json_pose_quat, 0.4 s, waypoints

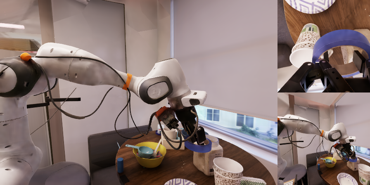R 624 -201 185, 38 -10 -92, 30 95 2, 48. Camera 203 -564 437, 42 90 -10, 90 -43 -2
{"arm": {"position": [0.624, -0.201, 0.185], "rotation": [0.198, 0.151, 0.968, -0.021], "gripper": 0.048}}

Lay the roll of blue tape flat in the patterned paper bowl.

{"arm": {"position": [0.576, -0.220, 0.152], "rotation": [0.206, 0.161, 0.965, -0.034], "gripper": 0.062}}
